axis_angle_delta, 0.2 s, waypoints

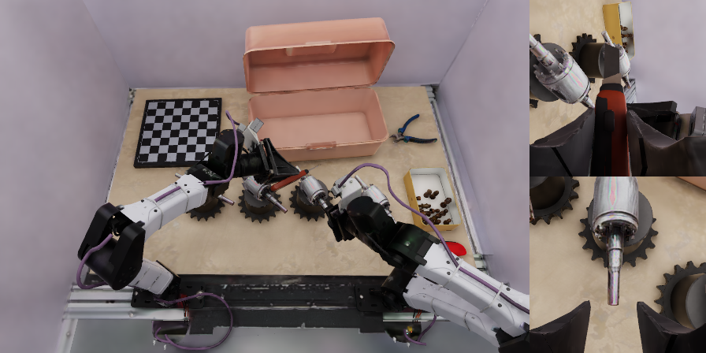R 182 -152 135, 67 38 -64, 52 -85 4, 44. L 280 -27 204, 36 -86 -37, -9 -42 90, 31. Camera -145 12 977, 47 3 -88, 2 -100 -3

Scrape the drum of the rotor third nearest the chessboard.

right position: 0.6 0.5 0.5; rotation: 0.82 -0.53 -0.23 1.8; gripper: 4.4
left position: -1.2 0.0 -0.7; rotation: 0.28 0.79 -0.54 3.1; gripper: 0.0
